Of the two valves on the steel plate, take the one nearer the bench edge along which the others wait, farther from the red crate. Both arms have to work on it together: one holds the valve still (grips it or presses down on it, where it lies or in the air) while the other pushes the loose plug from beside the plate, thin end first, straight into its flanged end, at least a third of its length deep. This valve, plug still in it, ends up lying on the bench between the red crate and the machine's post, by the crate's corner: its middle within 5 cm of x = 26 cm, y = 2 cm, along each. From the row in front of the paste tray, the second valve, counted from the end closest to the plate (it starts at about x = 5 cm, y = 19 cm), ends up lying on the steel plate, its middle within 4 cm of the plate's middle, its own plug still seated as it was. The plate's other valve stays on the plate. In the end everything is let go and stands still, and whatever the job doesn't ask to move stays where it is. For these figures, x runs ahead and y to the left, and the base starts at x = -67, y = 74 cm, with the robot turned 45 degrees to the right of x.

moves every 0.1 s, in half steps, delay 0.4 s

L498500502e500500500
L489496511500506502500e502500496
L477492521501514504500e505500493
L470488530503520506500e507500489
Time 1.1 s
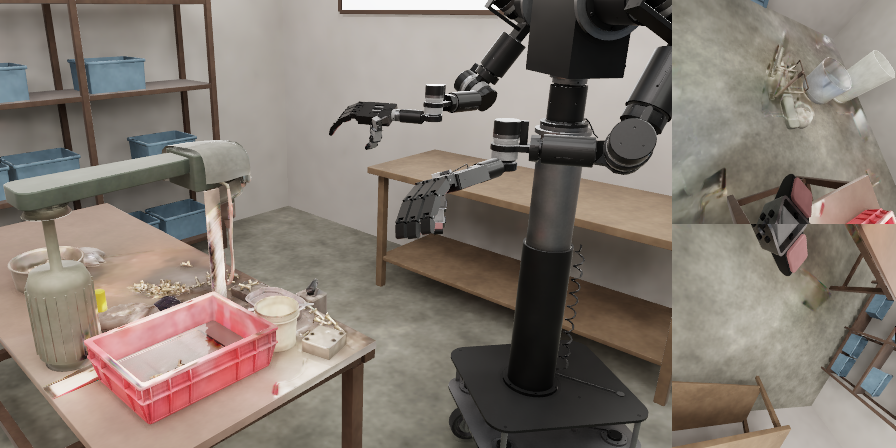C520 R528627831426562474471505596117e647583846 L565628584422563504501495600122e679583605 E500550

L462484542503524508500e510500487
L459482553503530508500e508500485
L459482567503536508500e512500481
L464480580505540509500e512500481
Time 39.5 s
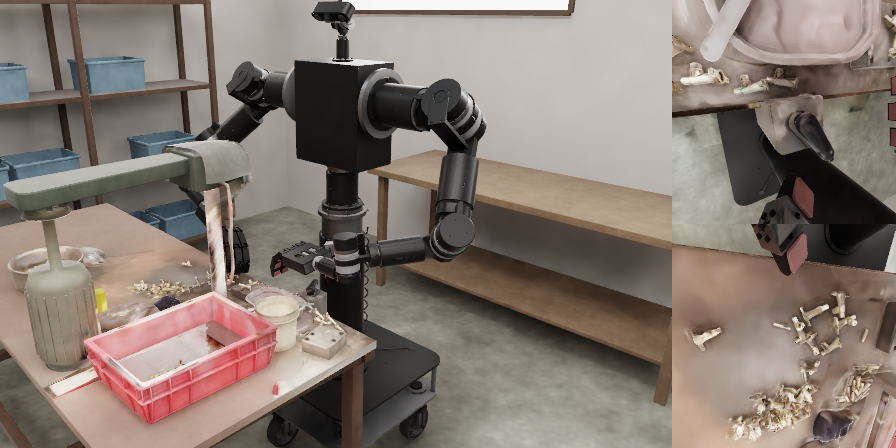C520 R397713751567573515485533407117e380647860 L485712696541527587583450477117e580658641 E500550

R490504490 L490506501
R483506483500500503500 L487508501503502500500
R482504481 L486508503503504500500
R482504484499498501500 L484508501
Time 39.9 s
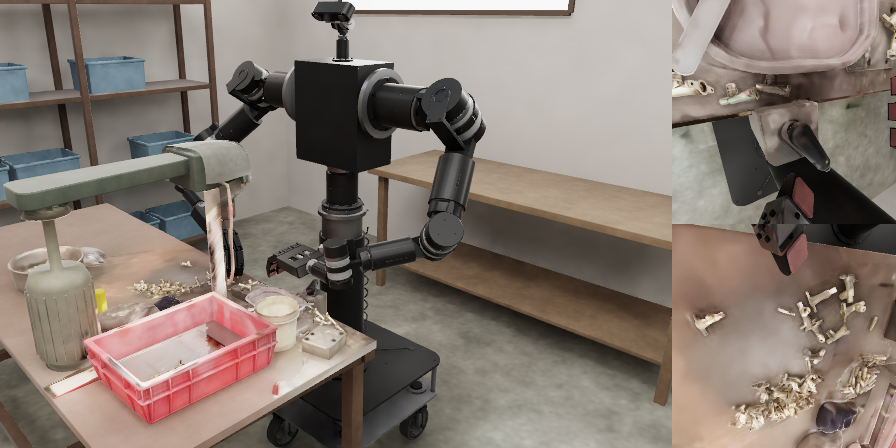C520 R392714747564576514484532407117e379648857 L482714697543524587583451473117e573657642 E500550

R483506486 L487506501503502500500
R492504491 L493504501
R494504491 L494502500
R492506489 L494504500
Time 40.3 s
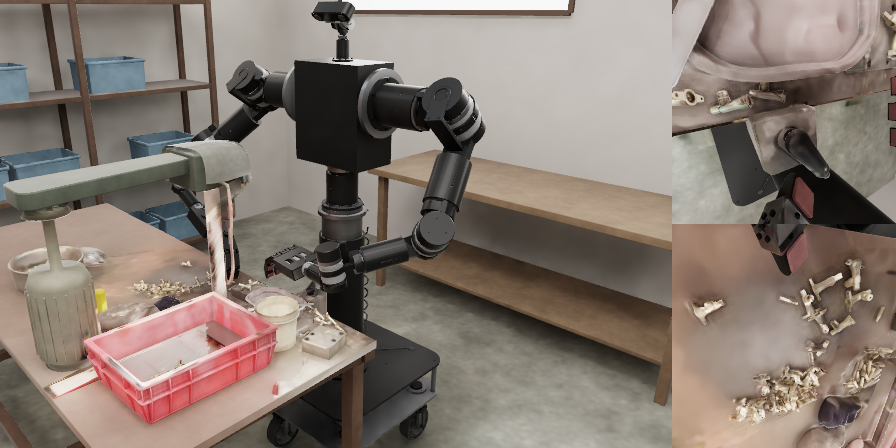C520 R389715744563577514483531406117e378648853 L479716697545523586582451471117e567656642 E500550

R492506489 L494506500
R492506489 L496504499
R494506489 L496504499
R497506491 L496504499
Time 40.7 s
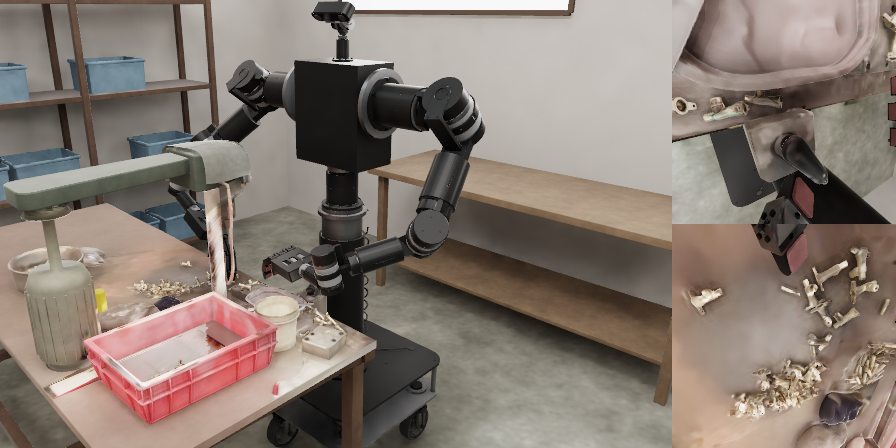C520 R386716742562577514484531406117e377648850 L477716697545522586582451470117e564656643 E500550

R496506493 L497502500
R494504494 L497504500
R496504493 L496504499
R497506494 L496502499
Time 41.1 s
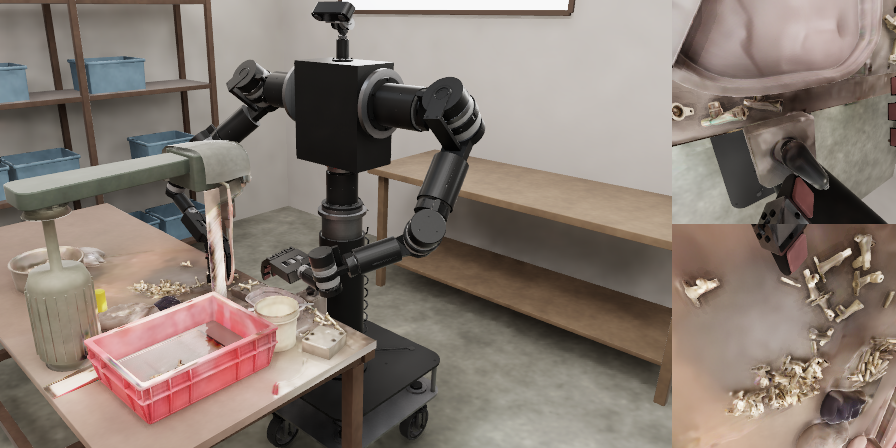C520 R385717740562577514484531406117e376648848 L476717697545522586582451470117e562655643 E500550

R497504494
R497504494 L497502500
R497504497
R497502497 L499502499
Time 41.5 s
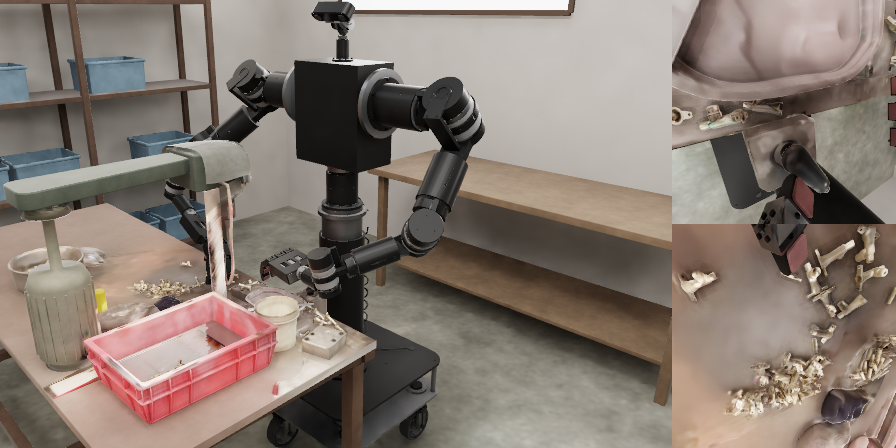C520 R384718739562577514484531406117e376649845 L476718697545522586582451470117e561655644 E500550

R499502496
R499502496 L497502500
R497502497
R497504497
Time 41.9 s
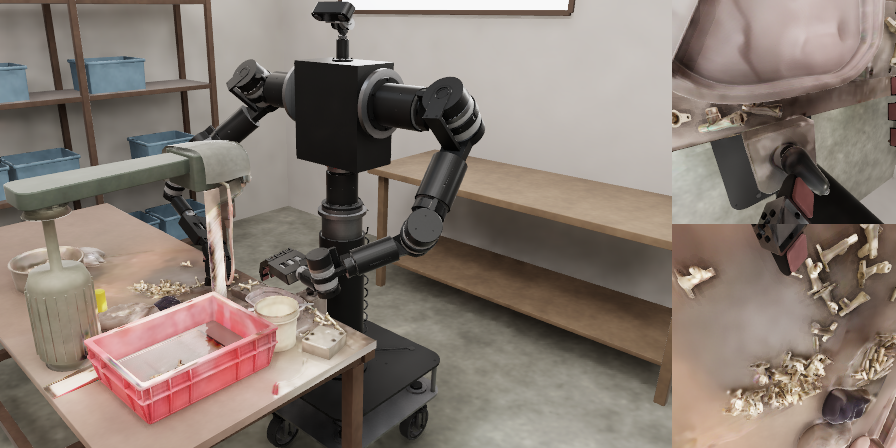C520 R383719738563577514484531406117e376649844 L475718697545522586582451470117e560655644 E500550

R499504496 L499502499
R499502496
R499502496 L497502500
R500504497
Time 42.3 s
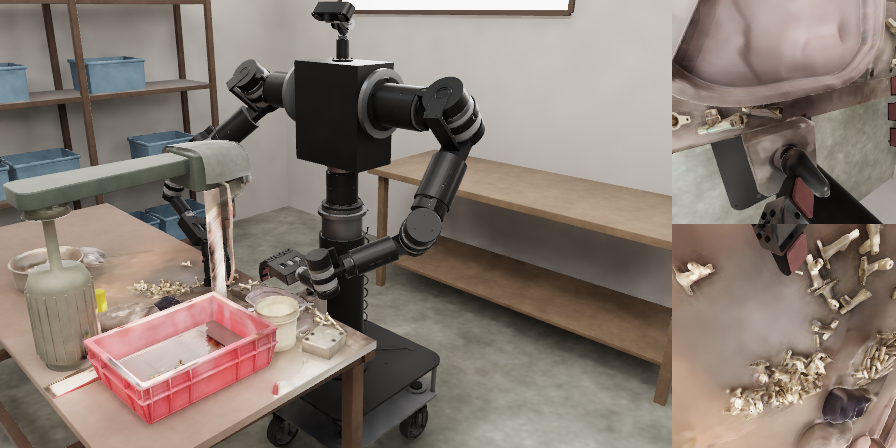C520 R382720737562577514484531406117e376649843 L475719697545522586582451470117e559655644 E500550

R499504499 L499502499
R497502497 L499504499
hold
hold
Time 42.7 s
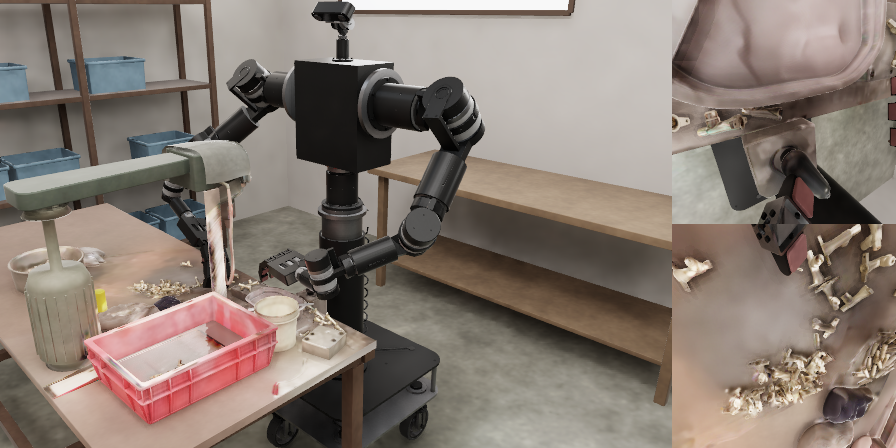C520 R382720736563577514484531406117e376649842 L474719697545522586582451470117e559655644 E500550

hold
hold
R501504501 L496502499
R501508501 L493502496
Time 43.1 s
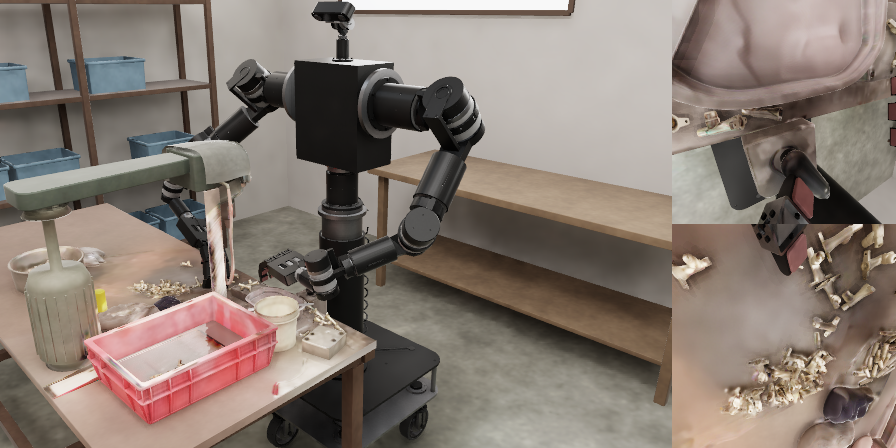C520 R382720736563577514484531406117e376649841 L474719697545521586582451469117e558654644 E500550

R501510501500500503500 L492502494
R501508504 L490502496
R504504507 L490502496
R506502506 L493502496
R507502507500502497500 L493502496
R508502511 L493502496
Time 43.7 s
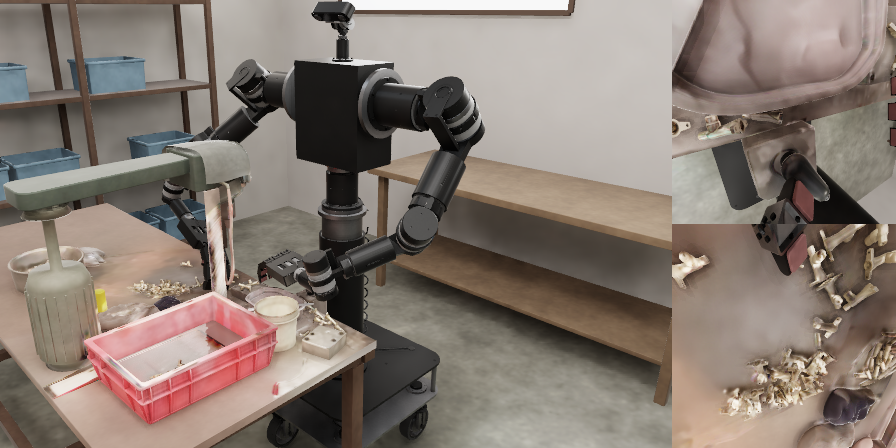C520 R382722736562577514484530406117e376649841 L473719696545521587581451469117e557654644 E500550

R511502514 L494502497
R514502514501500499500 L496502499
R517502517504498496500 L496502499
R517502520503498494500
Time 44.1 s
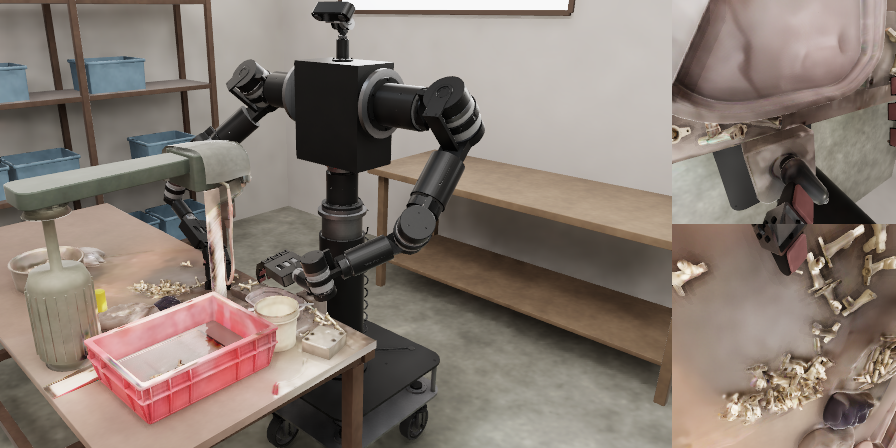C520 R383722737562577514484530406117e377649843 L472719695545521587581451469117e555653644 E500550

R511502514
R512504516503500497500 L503500500
R518504519504500496500 L507500502
R517502517 L507500502
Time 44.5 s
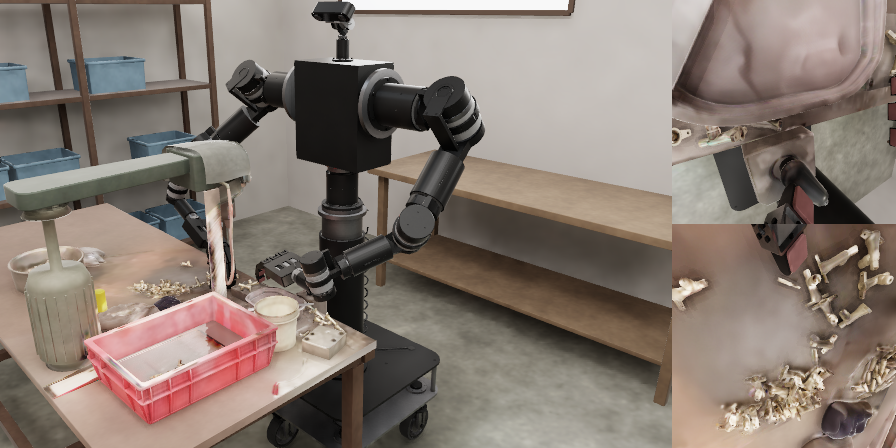C520 R387722740564575516485532407117e377650845 L472719695545521587581451470117e555653645 E500550

R515502519501500496500 L508498506
R517504520503500494500 L510498507
R515504519503500494500 L510500507
R517502517503500494500 L508500509
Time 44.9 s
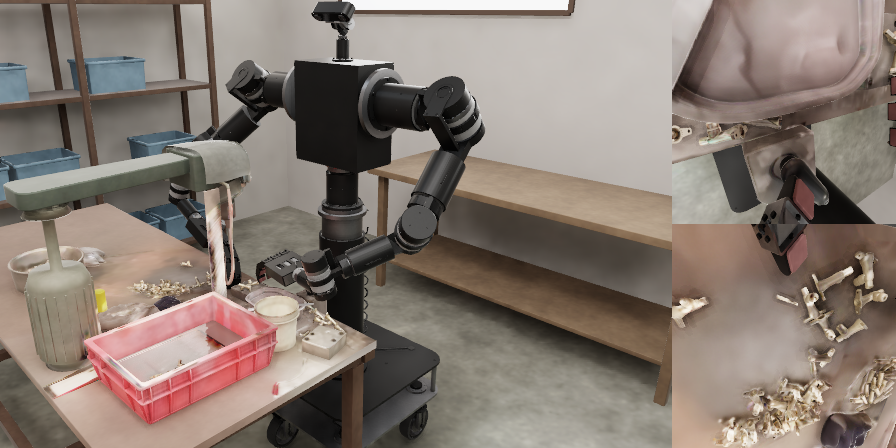C520 R390723744566573517486534407117e378650848 L473719695545522587582451470117e556653644 E500550

R518502519504500496500 L507500510
R514502517 L506502509
R514504517501500496500 L505502514500498497500
R518504519503500494500 L507500521
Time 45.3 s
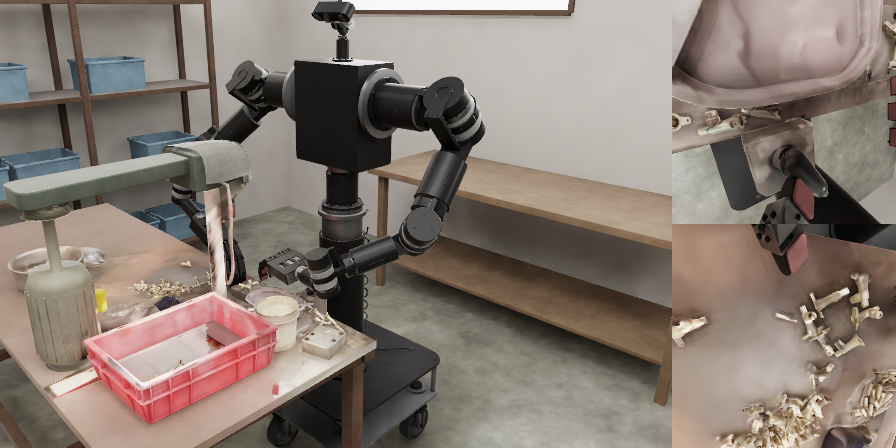C520 R394723748569570519488537408117e379650851 L475718697545522587582451470117e559655644 E500550

R511502511 L505500514
R506502509 L504500516500496497500
R507502510501500499500 L504500524501494496500
R506500509 L504502516
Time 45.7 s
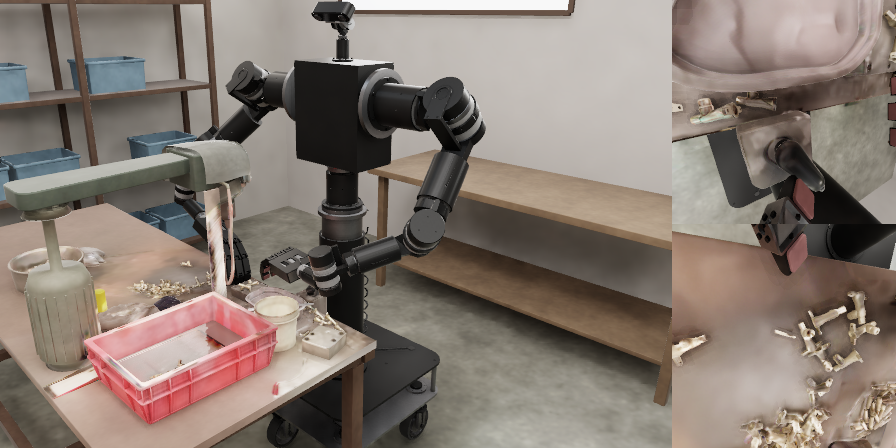C520 R398724751571567520489539409117e380650853 L476718700545522587582450471117e562656645 E500550

R504500504 L504502516500496497500
R504502504 L504500524500494497500
R504500504 L503500520
R501500504 L503500520500496497500
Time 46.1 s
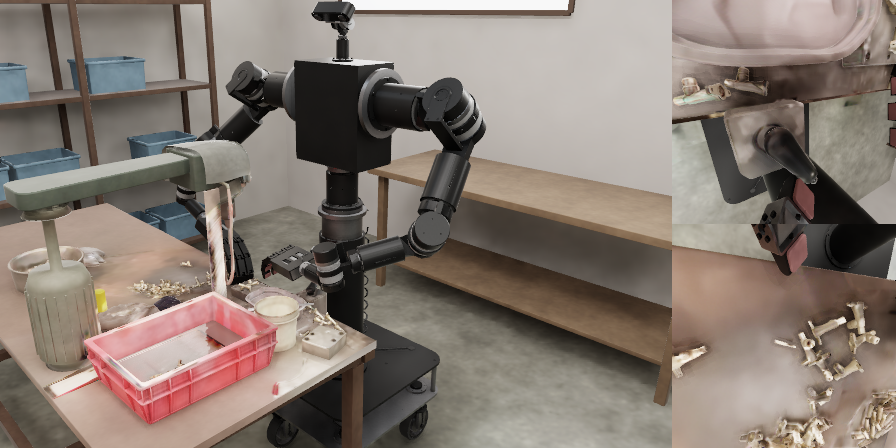C520 R400724753572566521490540409117e381650855 L477717704543520588581449472117e566658647 E500550

L502500525500494494500
R501502501 L503502520
L501500521501496499500
L501500527501492496500e515510524
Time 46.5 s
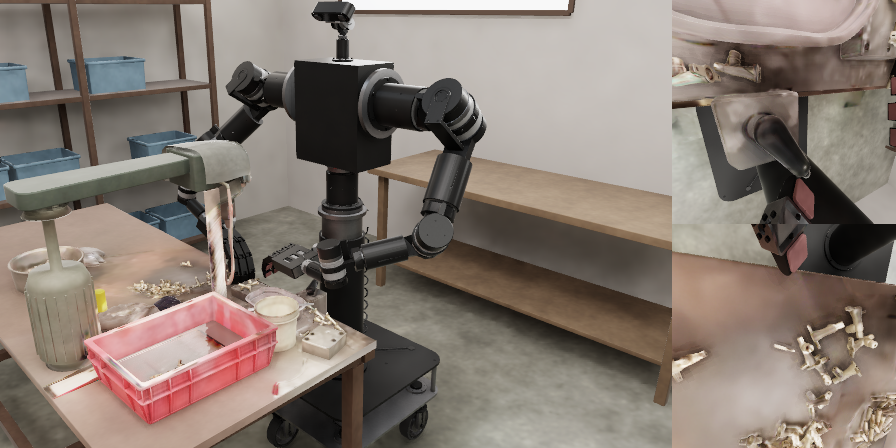C520 R401724754572566521490540409117e381650856 L477717708540520590581448475117e569659649 E500550

L501502521501496496500
R493496504 L500500520500496497500
R487494507 L500500525501494496500
R490496504 L503502520
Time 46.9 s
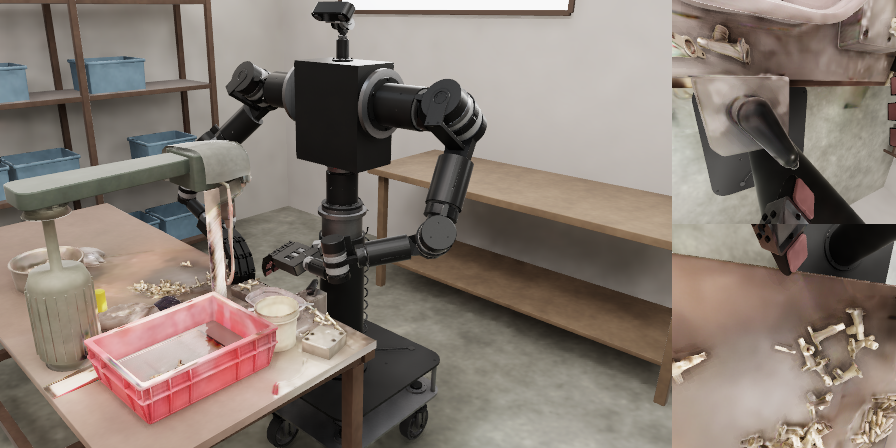C520 R401724755572566521490540409117e381649856 L478717713537518591581445478117e572660652 E500550

R490494504 L498502518500496497500
R487492507 L495502524500494497500
R497500514500500494500 L498502521501496499500
R510508519499500490500 L498502518501496496500
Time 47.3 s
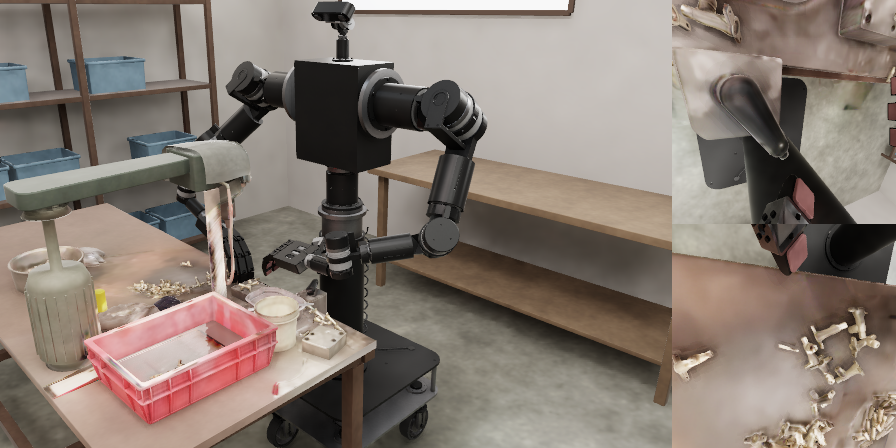C520 R399723755572566521490540409117e381649857 L478716718534516593580443481117e575662655 E500550

R511508514499500493500 L498502513
R513506516499500493500 L498504507
R515508519499502490500 L497504503
R515510521500502489500 L497502503
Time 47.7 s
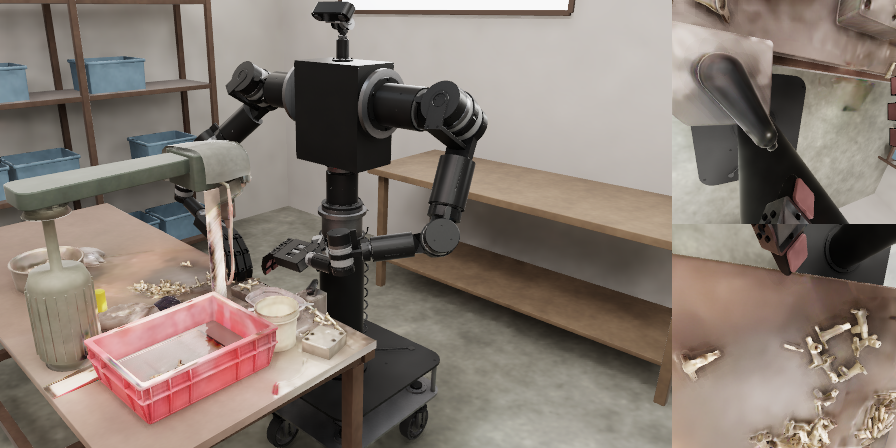C520 R398722757574564521491540409117e380648858 L477716722530515594580442484117e576662658 E500550

R515510521502500490500 L499502504
R515510519502500490500 L499504504
R513506516500500492500 L499504501
R513506516499500493500 L499504501
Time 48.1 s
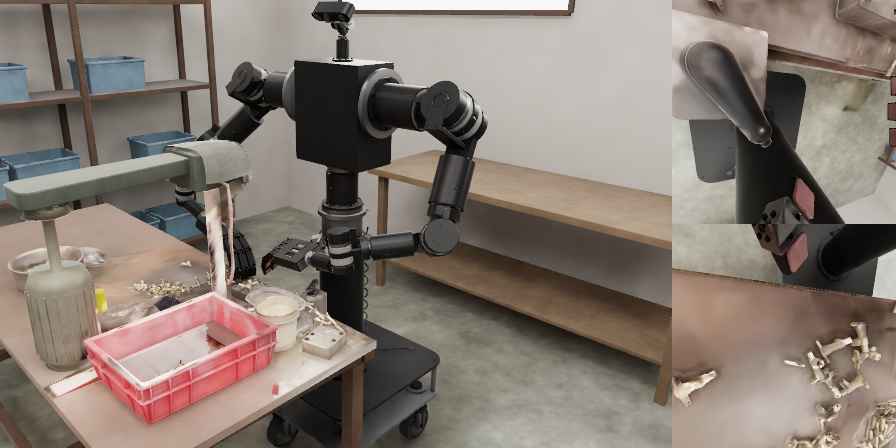C520 R401724761578560520493540408117e382649859 L477716724530515594579441484117e576663659 E500550

R515510519499500490500 L499504501
R517510520500500489500 L497504500
R517508520500500489500 L497504500
R518510519500500489500 L497504503
